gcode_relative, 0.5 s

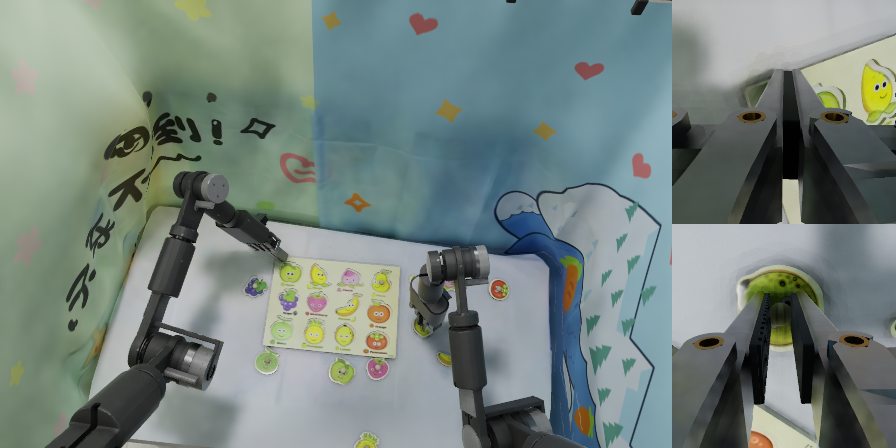R 470 -149 23, 5 -9 -99, -79 -61 1, 11. L 615 189 24, 0 -50 -87, -26 -84 48, 0. Camera -11 32 1316, 49 2 -87, 7 -100 1

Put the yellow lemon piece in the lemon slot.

T1 G91 G1 X0.1 Y2.1 Z17.4 A0.0 B-0.3 C0.0 S5.7
